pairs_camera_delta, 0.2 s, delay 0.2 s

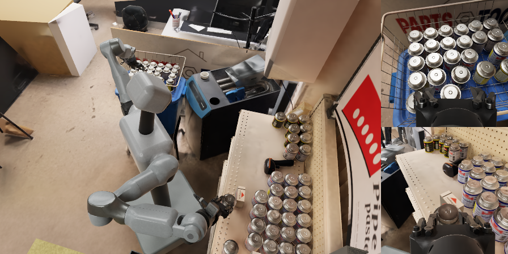R 175 333 1161, 53 -8 85, 74 54 -41, 44. L -402 -447 2022, 13 21 97, 95 27 -18, 79. Camera 1267, 0 -60 -80

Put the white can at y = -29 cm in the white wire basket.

R: position x=+7 y=-88 z=+50 rotation rx=+0.3 ry=-9.9 rz=-13.2 grip=-44 | L: position x=+45 y=+3 z=-106 rotation rx=+4.6 ry=+15.7 rz=+13.2 grip=+1
